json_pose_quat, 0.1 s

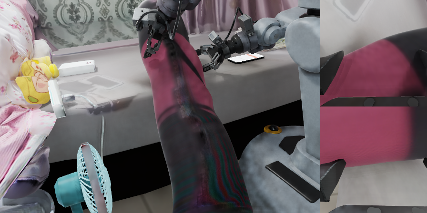R 266 331 58, 30 89 -34, 95 -25 20, 98. L 279 490 153, 73 12 -68, 65 -46 61, 98. Camera -463 773 353, 81 -35 -48, -42 -91 -6
{"right": {"position": [0.266, 0.331, 0.058], "rotation": [0.283, -0.611, -0.545, -0.501], "gripper": 0.098}, "left": {"position": [0.279, 0.490, 0.153], "rotation": [0.157, 0.771, 0.494, 0.370], "gripper": 0.098}}

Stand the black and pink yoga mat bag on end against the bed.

{"right": {"position": [0.248, 0.347, 0.072], "rotation": [0.273, -0.566, -0.565, -0.535]}, "left": {"position": [0.252, 0.493, 0.147], "rotation": [0.193, 0.752, 0.501, 0.383]}}
